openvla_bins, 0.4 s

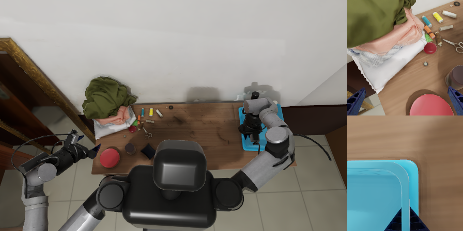R 438 139 1150, 8 72 69, -99 1 10, 5. L -418 127 968, 34 -40 85, 91 38 -19, 103. Camera 1136, 1 -43 -90

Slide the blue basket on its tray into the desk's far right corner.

137 126 129 129 127 125 0 128 128 128 128 128 128 255
